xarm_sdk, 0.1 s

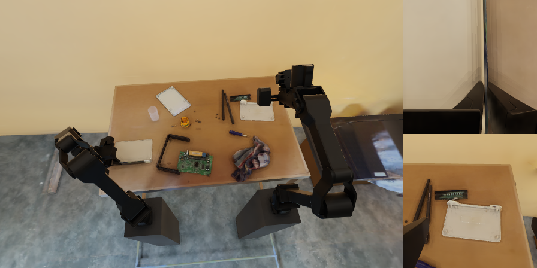R 351 -268 277, 76 -1 -64, 0 -100 1, 86. L 227 387 20, 0 -54 -84, -100 -1 1, 1. Camera -156 46 886, 50 -3 -87, -8 -100 -1
right.set_servo_cartesian([351.2, -268.2, 276.7, 178.8, -49.9, 1.0])
right.set_gripper_position(850)
left.set_servo_cartesian([226.5, 386.5, 19.9, 179.6, -32.6, -89.4])
left.set_gripper_position(7)

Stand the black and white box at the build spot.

right.set_servo_cartesian([351.3, -268.2, 277.0, 178.7, -49.9, 1.1])
left.set_servo_cartesian([226.1, 385.8, 19.8, 179.6, -32.6, -89.4])
left.set_gripper_position(212)
